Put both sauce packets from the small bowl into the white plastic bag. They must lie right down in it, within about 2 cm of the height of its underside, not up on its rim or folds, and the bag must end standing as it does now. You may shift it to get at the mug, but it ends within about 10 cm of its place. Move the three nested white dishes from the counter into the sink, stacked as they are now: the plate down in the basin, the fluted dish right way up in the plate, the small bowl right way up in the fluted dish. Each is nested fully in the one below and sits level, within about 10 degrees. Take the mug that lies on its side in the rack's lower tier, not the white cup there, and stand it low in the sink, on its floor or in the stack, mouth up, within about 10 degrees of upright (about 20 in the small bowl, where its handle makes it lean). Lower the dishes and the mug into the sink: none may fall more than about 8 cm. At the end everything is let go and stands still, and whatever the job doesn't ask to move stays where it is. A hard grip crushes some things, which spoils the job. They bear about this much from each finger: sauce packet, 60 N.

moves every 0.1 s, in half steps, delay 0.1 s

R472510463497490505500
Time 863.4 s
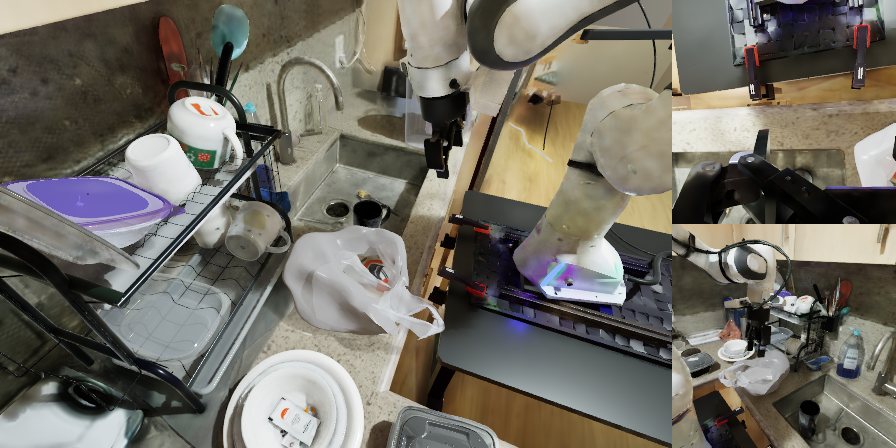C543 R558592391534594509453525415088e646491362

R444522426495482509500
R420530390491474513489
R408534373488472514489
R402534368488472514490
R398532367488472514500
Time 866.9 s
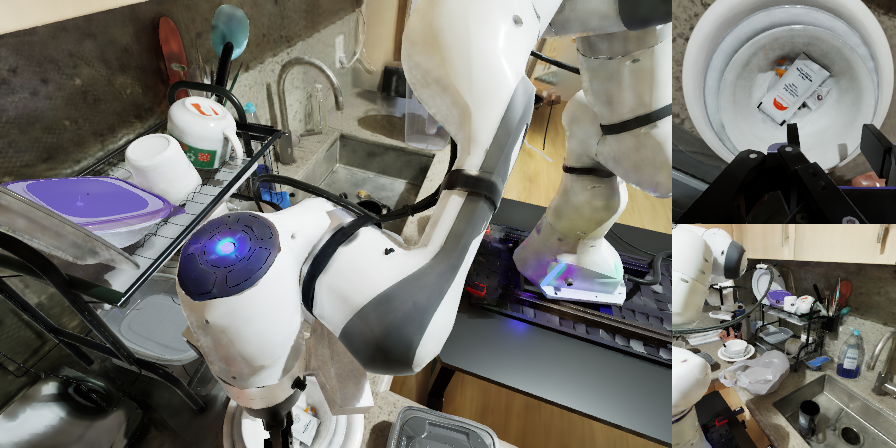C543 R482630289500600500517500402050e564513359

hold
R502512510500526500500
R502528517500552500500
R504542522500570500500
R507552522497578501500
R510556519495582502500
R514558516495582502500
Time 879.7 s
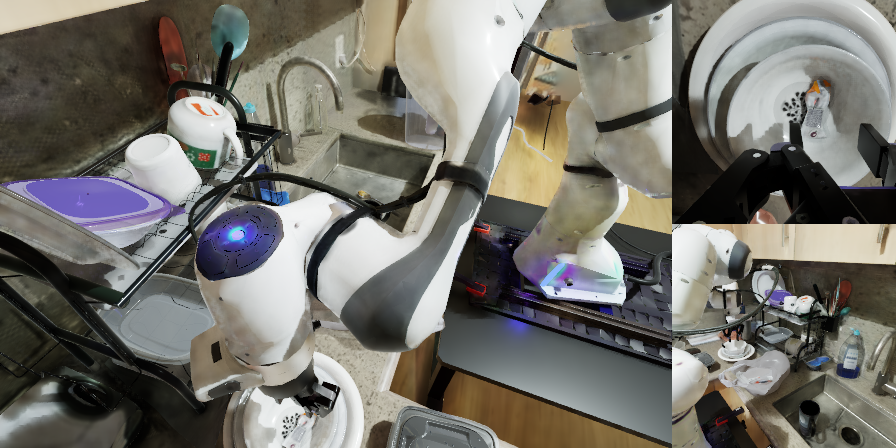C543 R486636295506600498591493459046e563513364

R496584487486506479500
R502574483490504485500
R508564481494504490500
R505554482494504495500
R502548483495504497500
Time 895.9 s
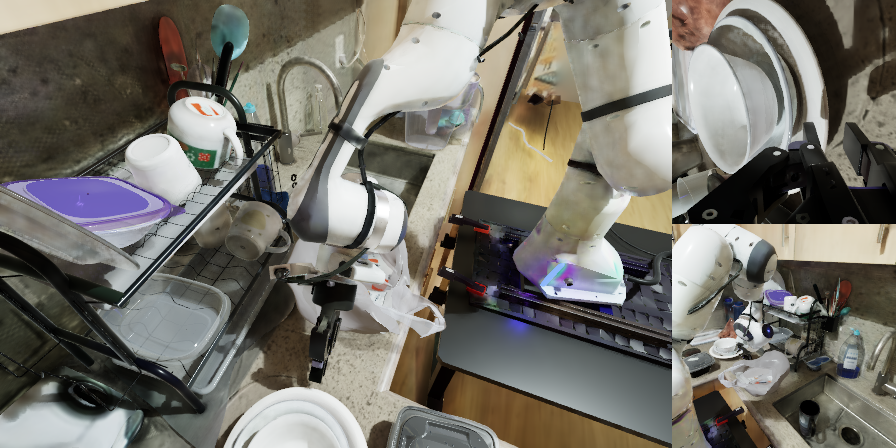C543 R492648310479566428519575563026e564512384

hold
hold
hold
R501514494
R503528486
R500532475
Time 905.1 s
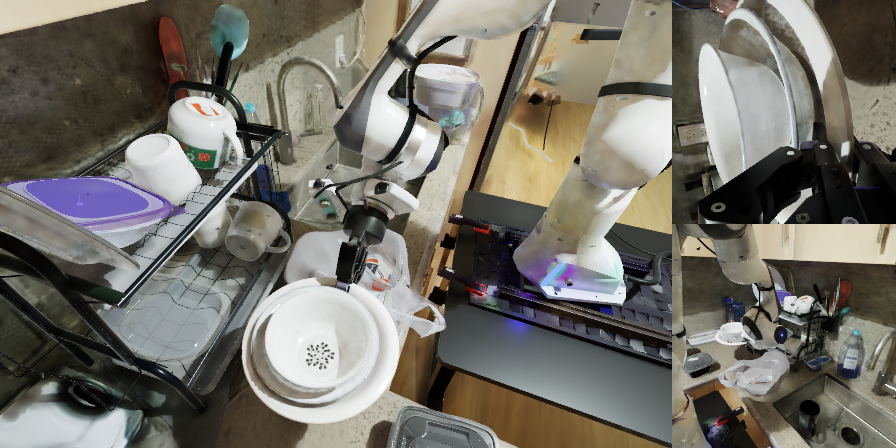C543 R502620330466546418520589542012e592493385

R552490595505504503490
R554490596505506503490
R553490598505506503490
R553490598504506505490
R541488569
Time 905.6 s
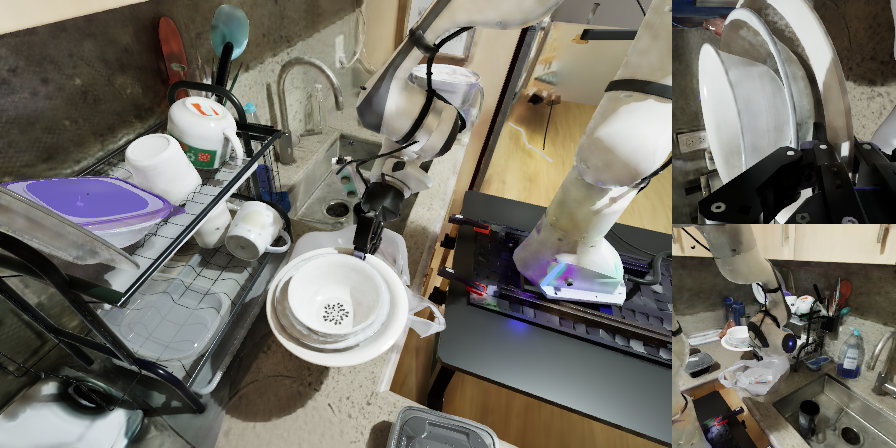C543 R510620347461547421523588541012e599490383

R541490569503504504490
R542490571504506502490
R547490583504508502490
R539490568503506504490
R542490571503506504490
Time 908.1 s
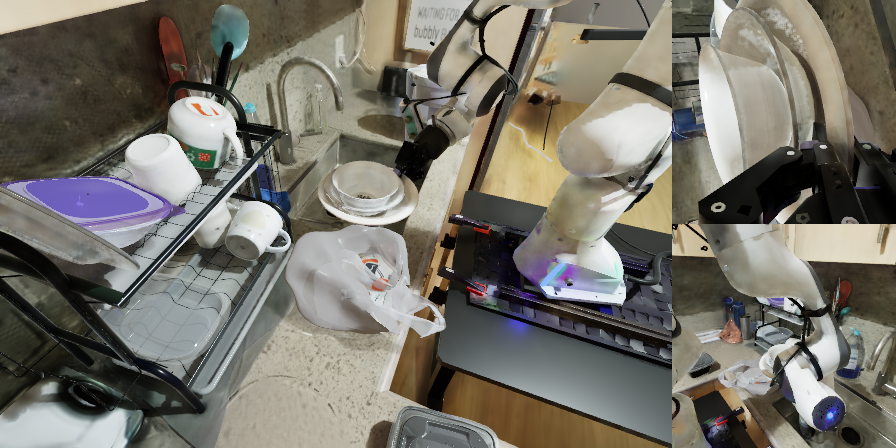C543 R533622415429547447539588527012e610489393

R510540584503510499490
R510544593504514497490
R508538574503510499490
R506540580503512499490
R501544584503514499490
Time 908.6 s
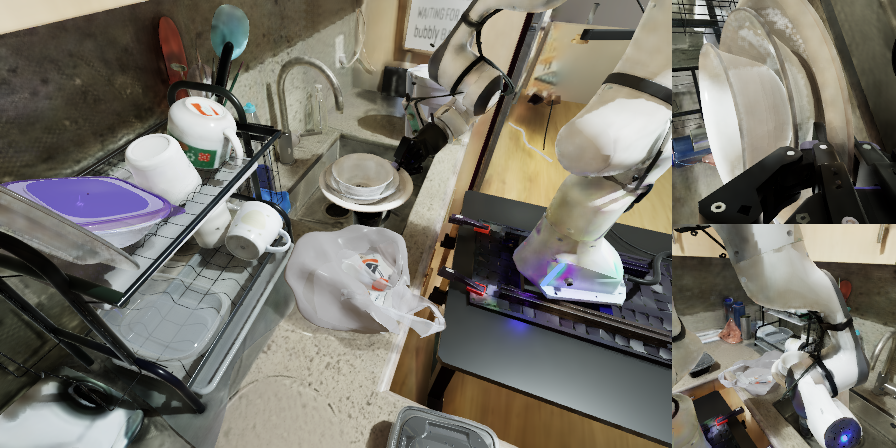C543 R534626428425548454542588524012e609492402

R499550597503518499490
R497552605503522499490
R500556608503522499490
R500558608503522499490
R501558606503522499490
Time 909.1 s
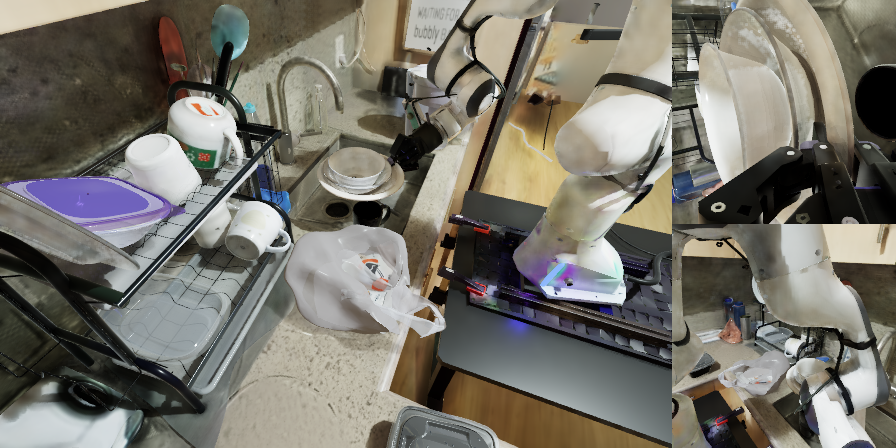C543 R533632444421548463545588518012e607496412

R501558606504522497490
R502560605504520497490
R503562603504520497490
R503564601504520497490
R504566597505518496490
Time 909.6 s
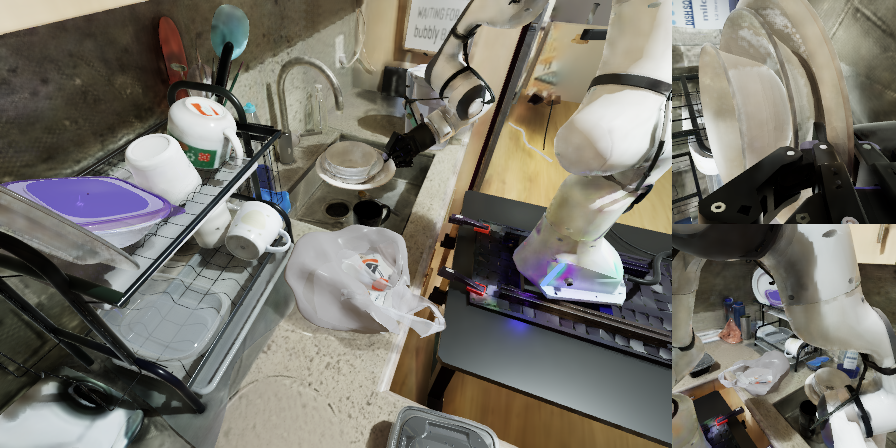C543 R532639461416549475547587512012e605503422

R503578590505516494490
R500588581505512494490
R500586568505508494490
R499598554505504491490
R499608545506500489490
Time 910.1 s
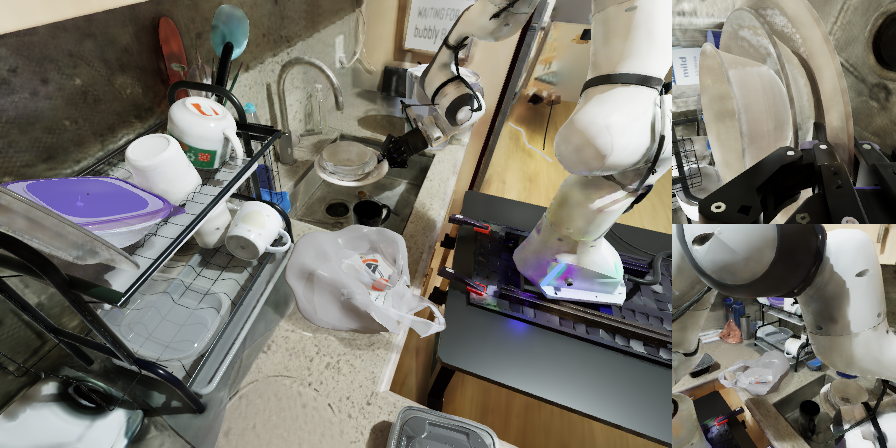C543 R531649475415550484549587507012e603512431

R501596532506500489490
R498602521506496488490
R497608514506492488490
R499592511506492488490
R500600509506492488490
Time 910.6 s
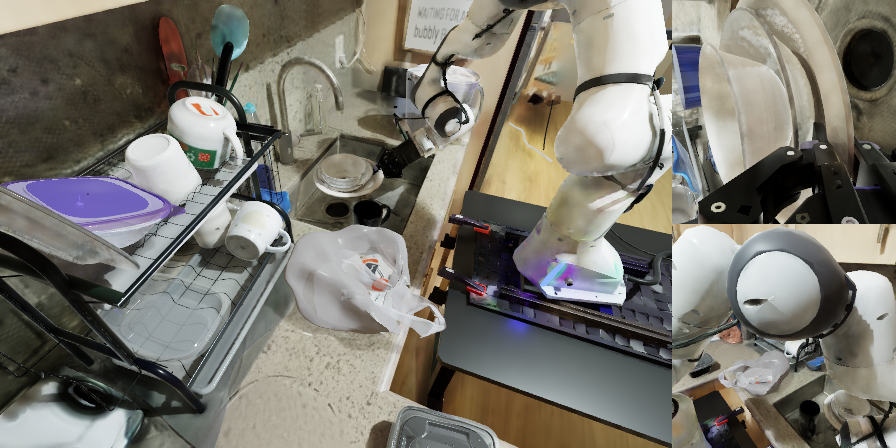C543 R529663480417553484553585508012e599522439

R501606507507490486490
R505592507506490488490
R506596505506490488490
R507594504506490488490
R511586501506490488490
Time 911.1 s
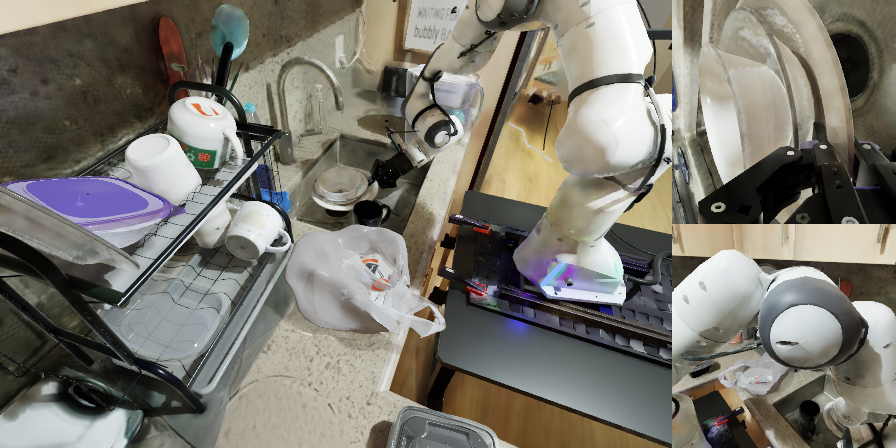C543 R526676481419556482555583510012e595532443

R512582499506492488490
R515576497506492488490
R517564498506492488490
R522558498506492485490
R524552497508494481490
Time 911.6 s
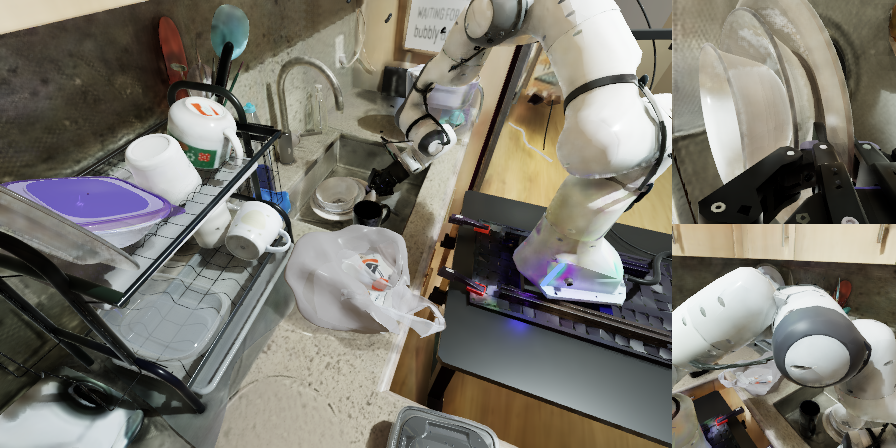C543 R525685482421559482558581511012e592539446

R527550496508494480490
R526544493506494480490
R526542493505494482514
R527542496504496484510
R529544497505496482510
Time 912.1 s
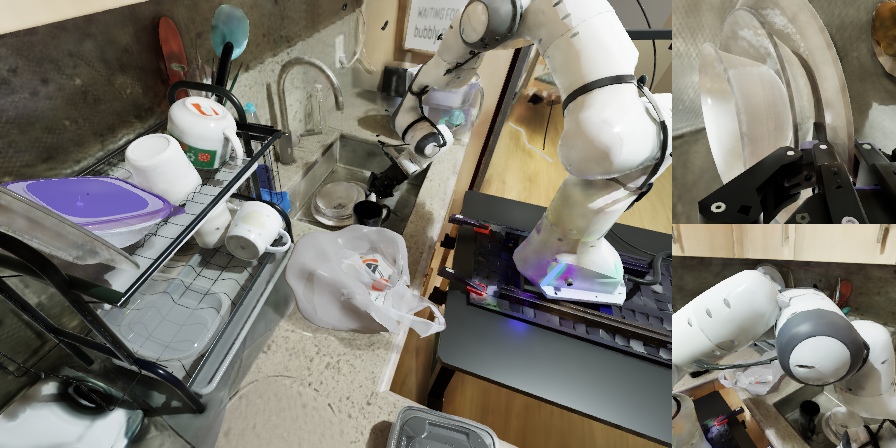C543 R526689482425564482562577514016e590540445

R531546493502496483500
R533548488502496483500
R534550486502496483500
R534550486502496483500
R534550486502496483500
R534550486502496483500
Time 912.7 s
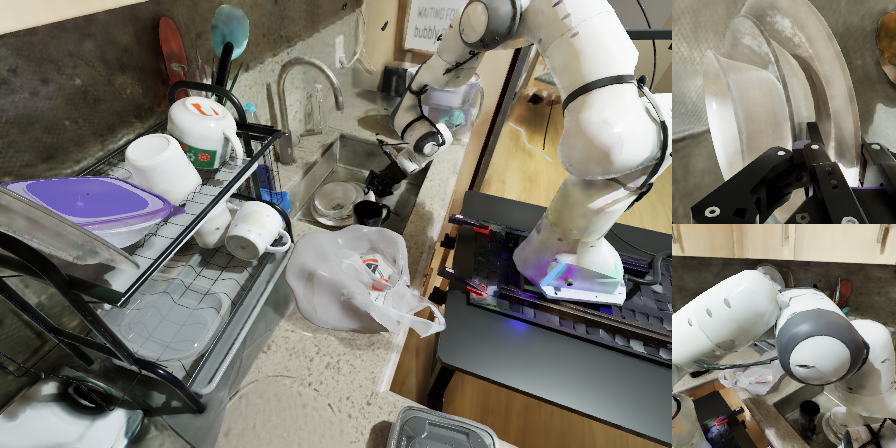C543 R525688483425564483562577515021e590541445

R532546485502496483500
R524534488500496487500
R514520494500496491500
R507506499
R503500504
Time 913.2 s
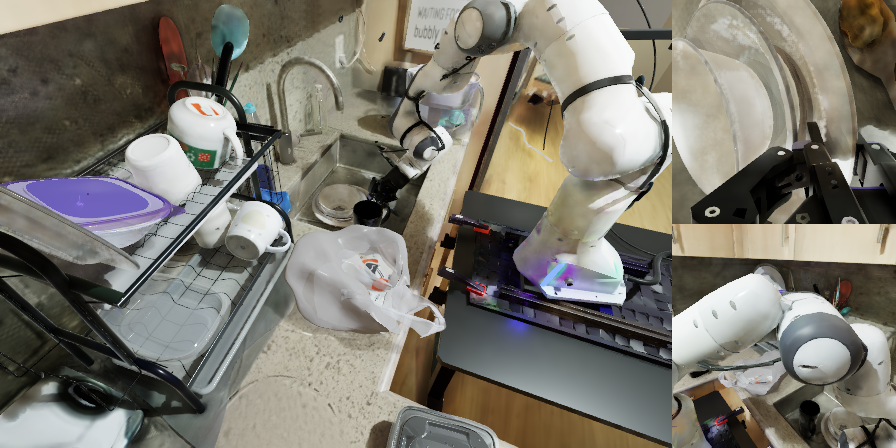C543 R529694481430569482567572516021e588542445

hold
hold
hold
hold
R512488502500502500510
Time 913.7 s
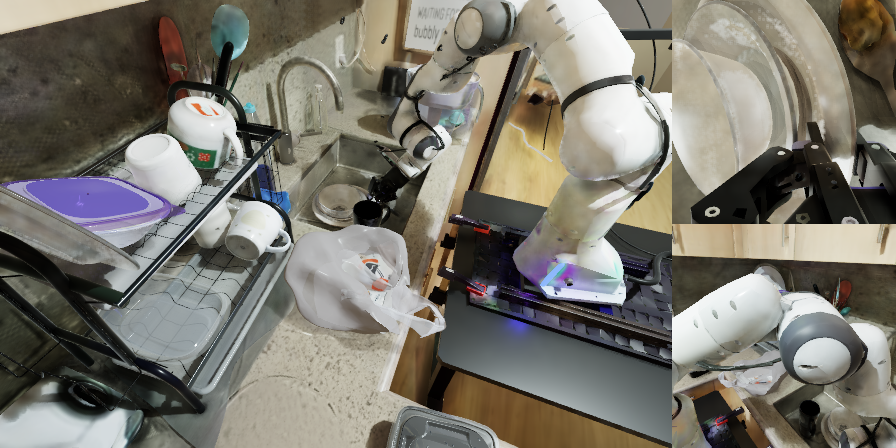C543 R529694482431570482568572517021e588542445

R524476506500502500510
R543466504501506498508
R555452502500512496500
R552420491501516498500
R543392482500518500500
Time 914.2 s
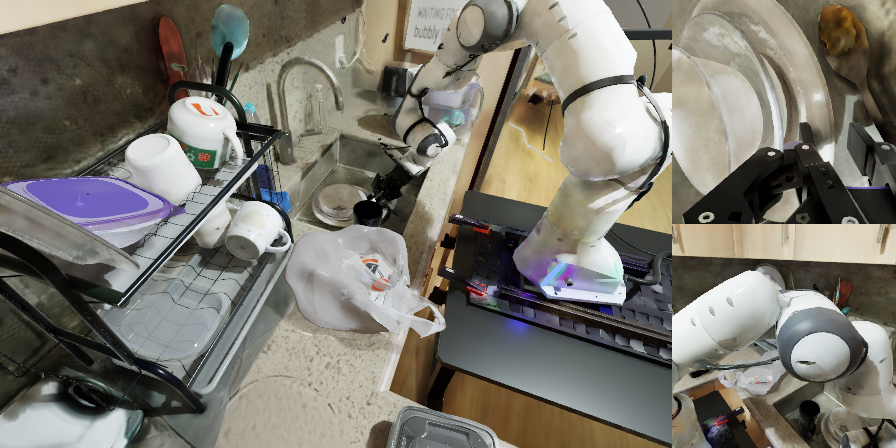C543 R534692484432571484570570515032e589539444

R520360474498516508507
R501338469497512514507
R483328455496506520506
R473326443495502527500
R465338416492496532500
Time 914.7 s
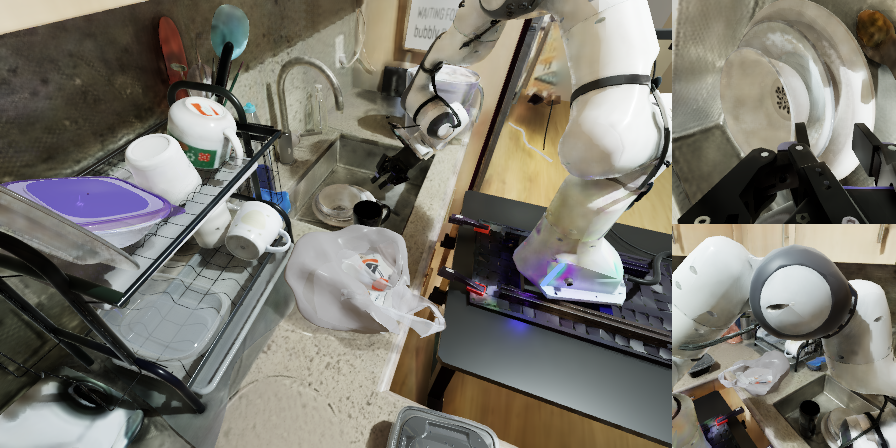C543 R534671483428568487567573511039e594523437

R459352397489490535500
R455378375487480538500
R451400361486474540500
R448418353485468542500
R446430352487466543500
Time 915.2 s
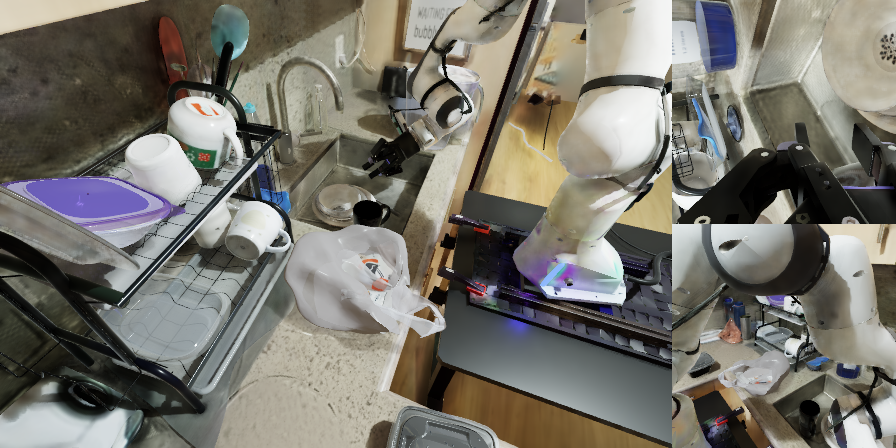C543 R524649465418550474549586510039e598511429

R446434354488466544500
R443438359490466545500
R438448364488470544500
R434458368489474542500
R426472373489480537500
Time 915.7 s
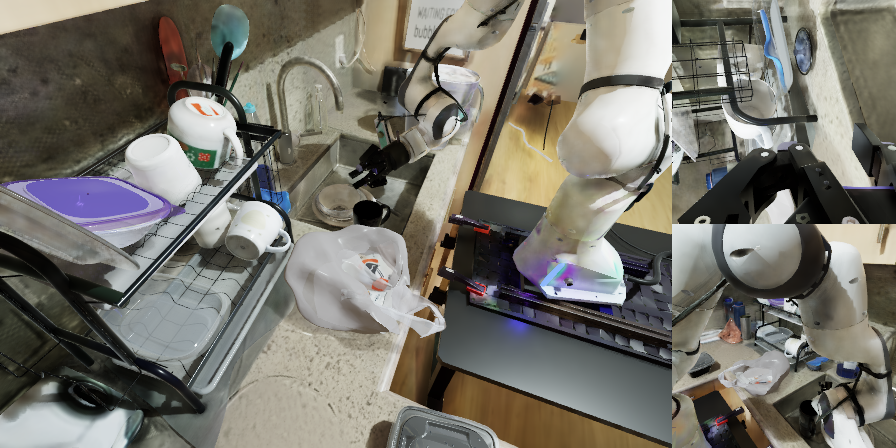C543 R511638438417526451525596508039e596512429

R419482379490486533500
R407492388489494530500
R398498397488500528500
R394504404489504526500
R392508409490508524500
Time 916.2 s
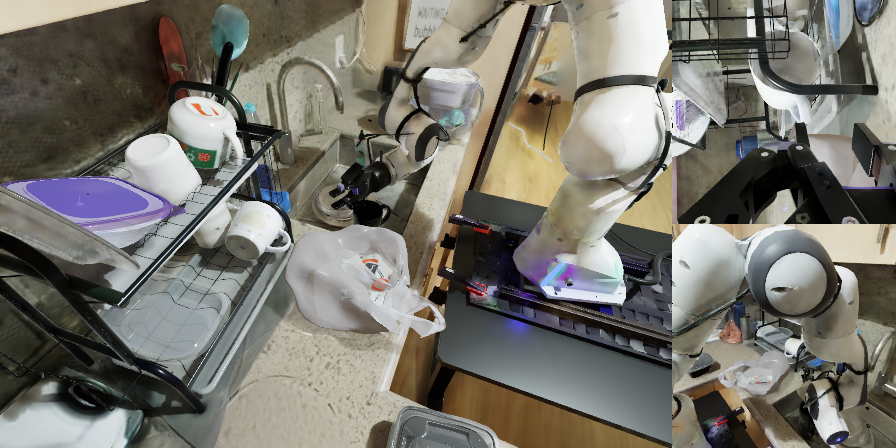C543 R497636413420509441510599501039e589519431

R410510412492508520500
R428510413492508519500
R464508422497508514500
R490504434499510511500
R510500442503510508500
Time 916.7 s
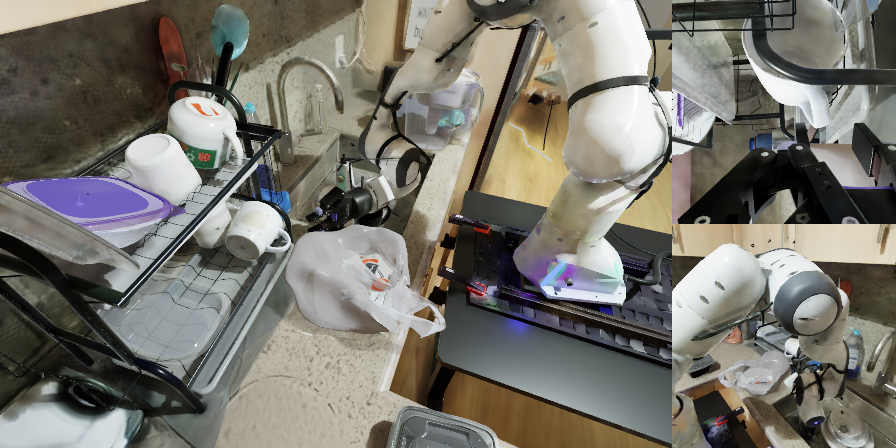C543 R484638394420498440503600494039e580527432

R523496442503510506500
R510486476503510506507
R492478507503510506507
R474472536503510506513
R467466550503510506507
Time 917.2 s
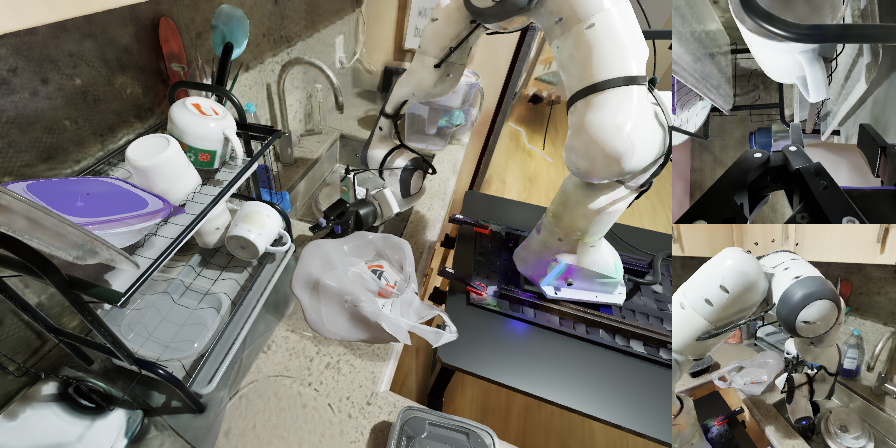C543 R486639386420497440502600493046e579528432

R471468546504508505506
R480472535503508504500
R489476521501506503500
R495482513501506503500
R496484512501506503500
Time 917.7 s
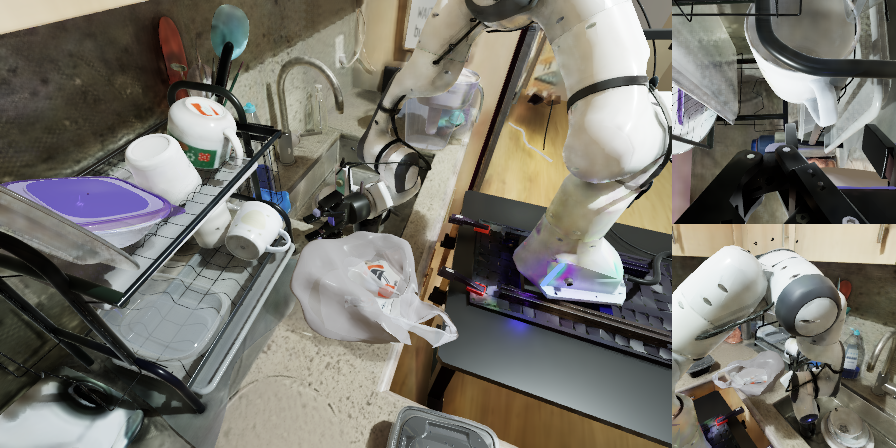C543 R483637391419497441500600494053e579527432

R496484512501506503500
R496484512501506503500
R500486509
R503490504
R504496500
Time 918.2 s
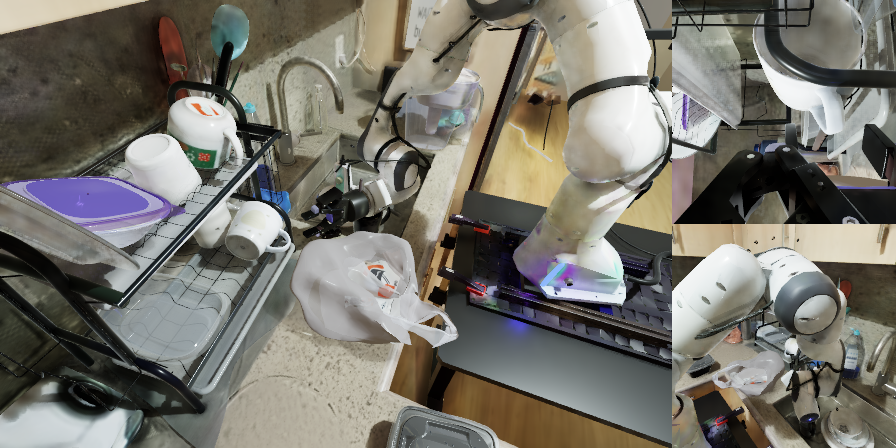C543 R481636392418496443499600494053e579526431

R505498498
R505500498
hold
hold
hold
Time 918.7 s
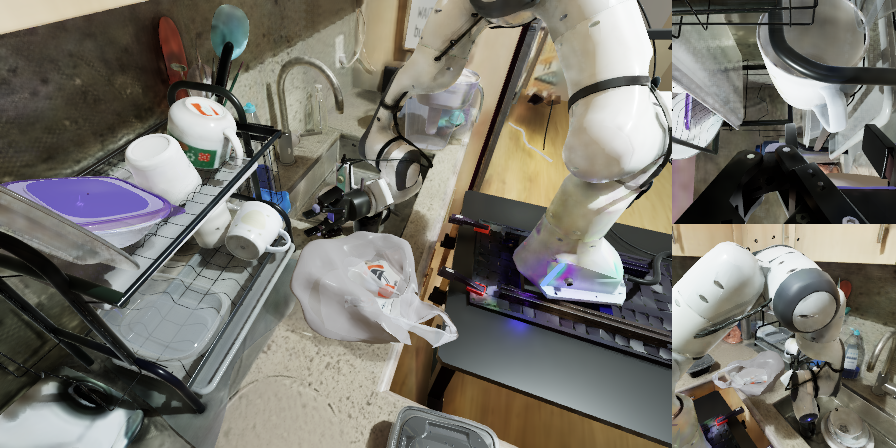C543 R482635392418496443499600494053e580526431

hold
hold
R483510484
R467518472
R453520457
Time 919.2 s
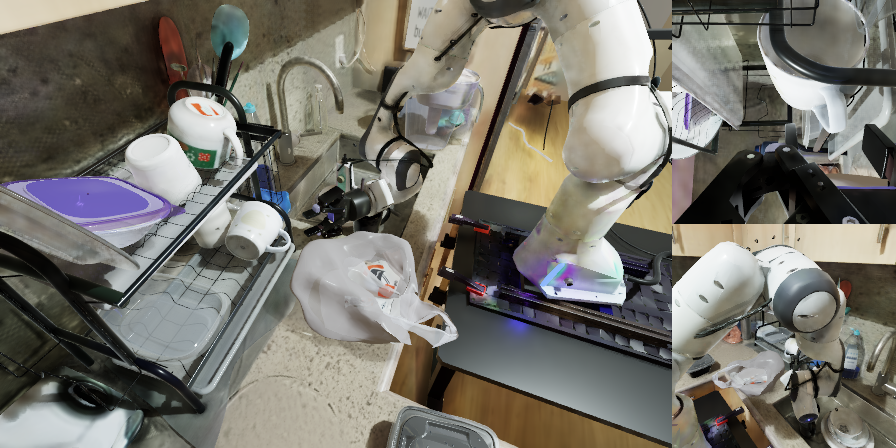C543 R482635392417496444499600495053e580526431

R443524445
R441526449
R443528459
R451526472
R461526484
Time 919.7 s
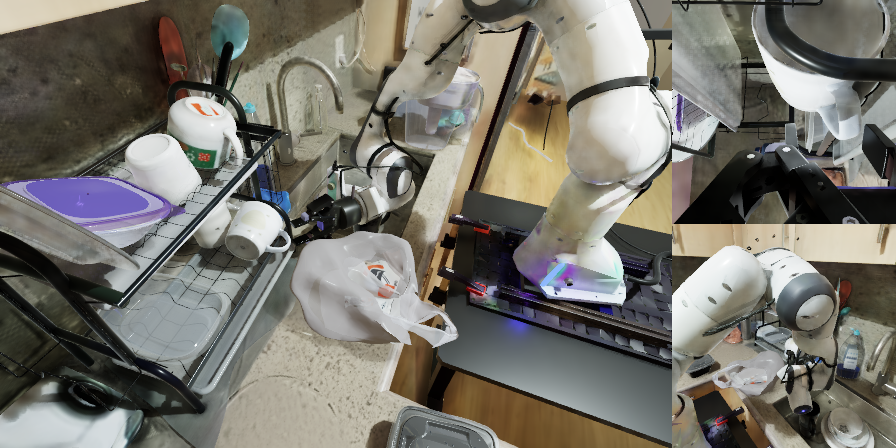C543 R475635384418495444498600494053e575527428

R471524491
R475522496
R477514497502500496488
R477508497502500496488
R477502497501500498477
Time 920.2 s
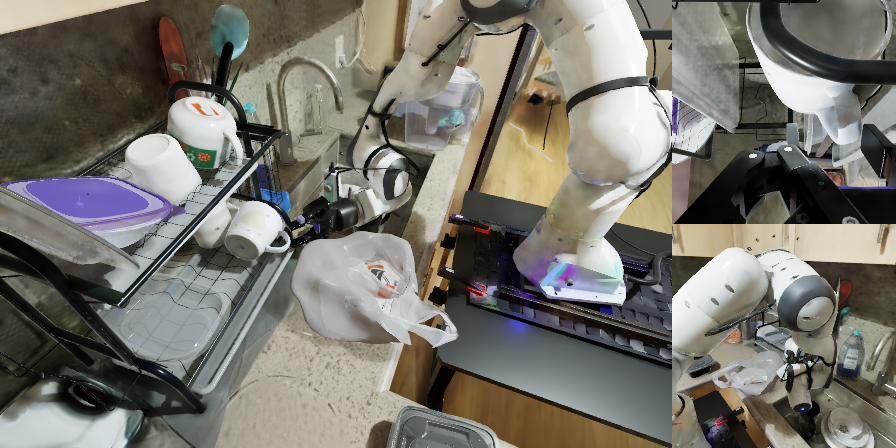C543 R474635383418495444498600494046e574528428

R478494495501500498487
R477492497501500498488
R479490498
R482494500
R485498499
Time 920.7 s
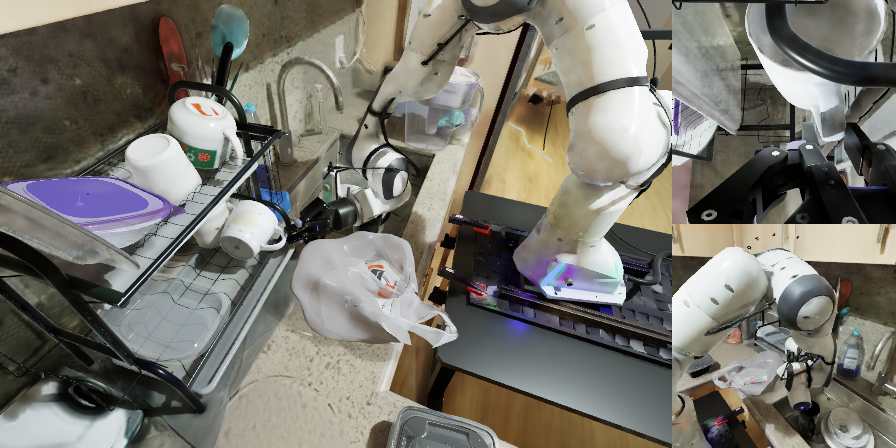C543 R473634383417495444497600494027e574527428

R485500499
R488502498
R488502498
R490502502
R492502503
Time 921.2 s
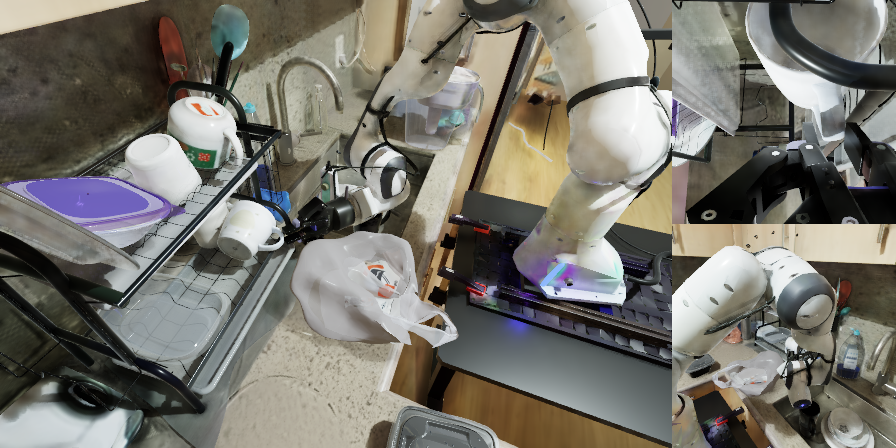C543 R472634382418496444498600495027e574527427

R495502504
R498502504
hold
hold
hold
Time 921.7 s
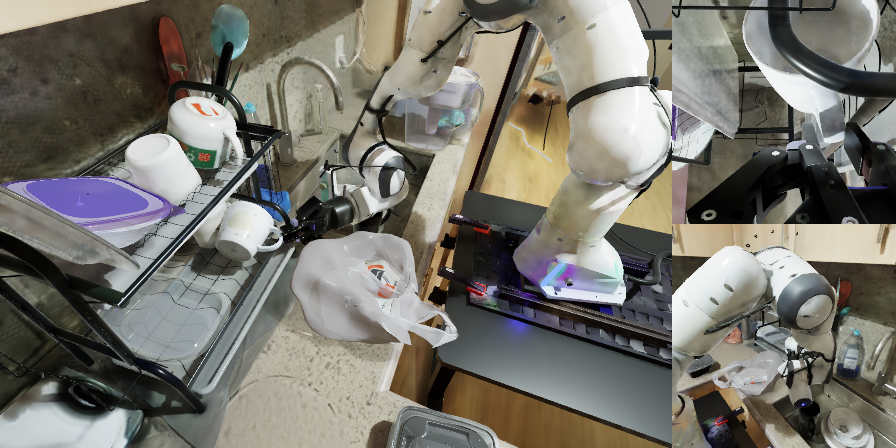C543 R471634383417496444499600495027e574527427

R493498496503506504500
R487494495506512505500
R479494493510518507500
R470492493512522511500
R463492497514522512500
R459492501514522512500
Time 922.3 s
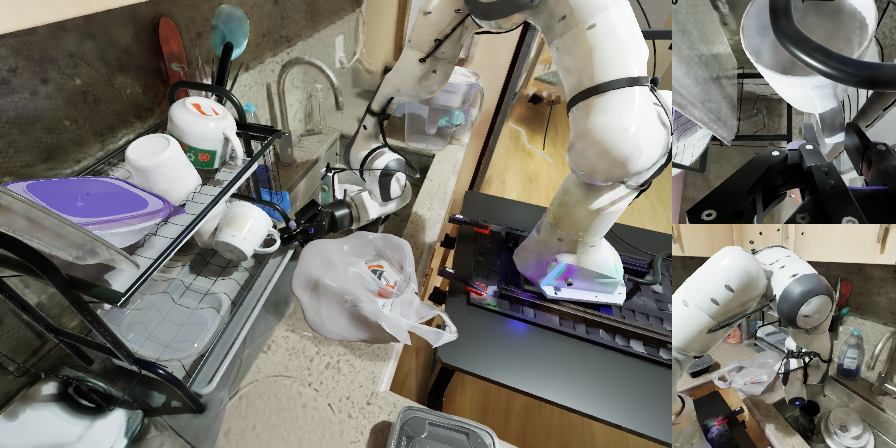C543 R469634381414497449498600497027e574526427

R458494507512518511500
R462496507509512509500
R473504504508504506500
R478510500506502505500
R481514497505502503500
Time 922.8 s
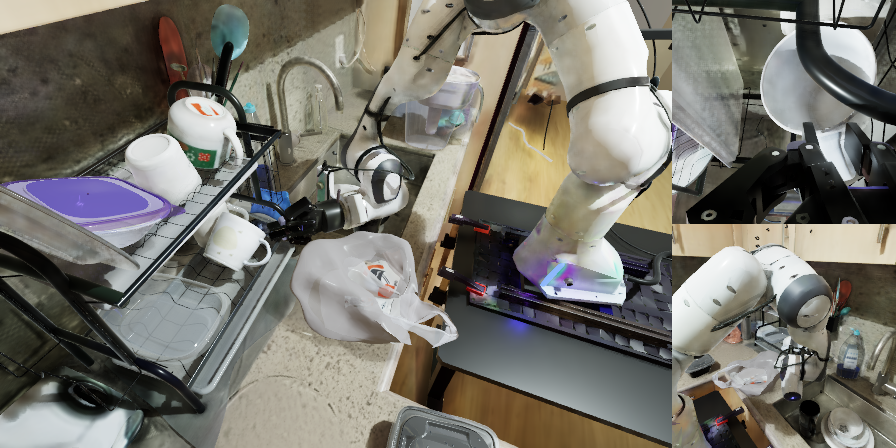C543 R463631383410495456494600501027e573526426

R485518494
R488518494
R489516494
R488514496
R488514496
R488512496505500503473
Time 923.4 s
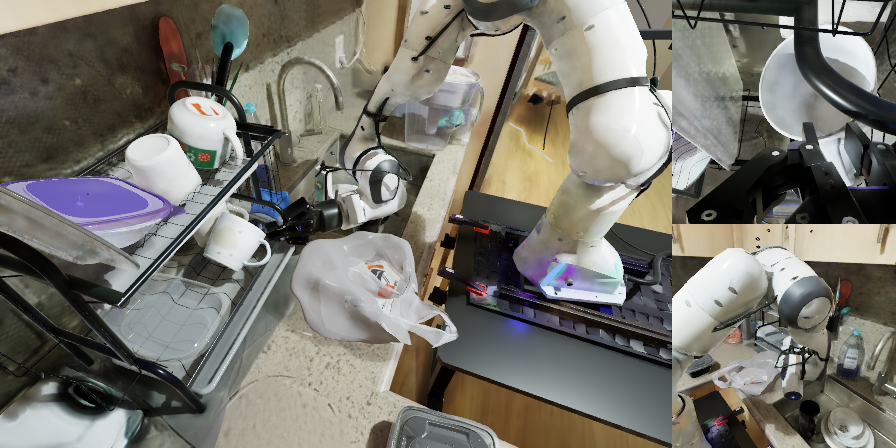C543 R462631383410495456494600502027e572527426

R489510499504500502473
R492506503503500504475
R492496503503500504486
R494490503
R494488503
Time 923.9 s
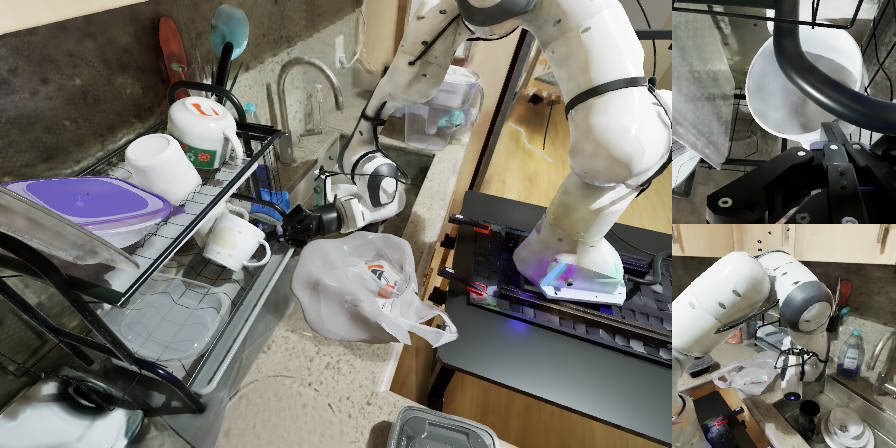C543 R462634382410496456494600503000e571529426

R494488503
R494488503
R494488503
R494488503
R494488503
R494488503
R494488503
R494488503
R494488503
R494488503
R494488503
R494488503
R494488503
R494488503
R507486508
R518484514
R533482519515502501500
R548478525530502498500
R547474518547502493516
R543470504559502486516
R540466487560500484529
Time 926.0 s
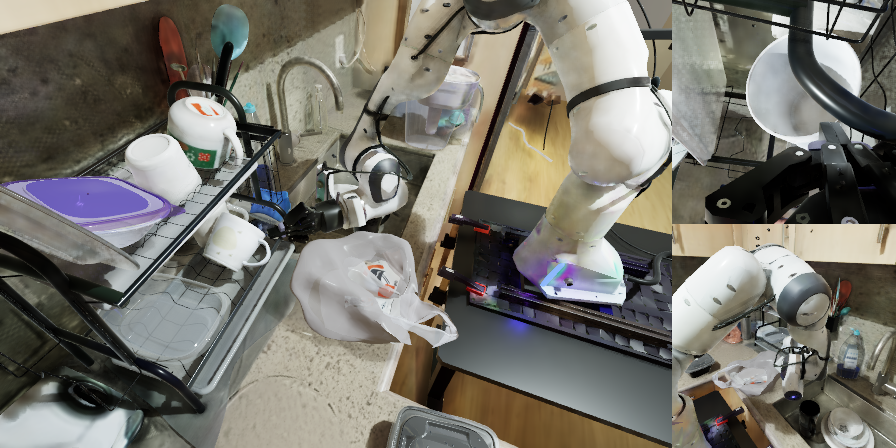C543 R463634385409502458494598517007e573525423

R536462478558500483519
R536468483540498487515
R540478487525498491509
R543492495513500493500
R542502502507500495500
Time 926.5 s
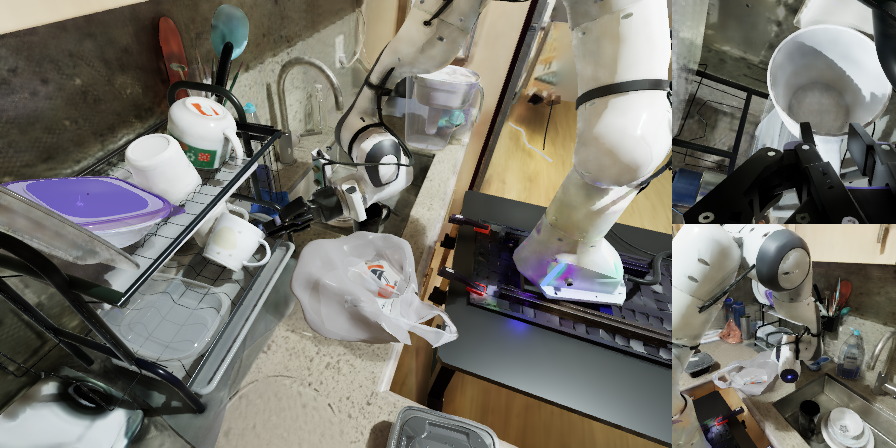C543 R462628382410518461500590543032e576512412

R539506503505500496500
R537506503
R532502503
R523496503
R512494502
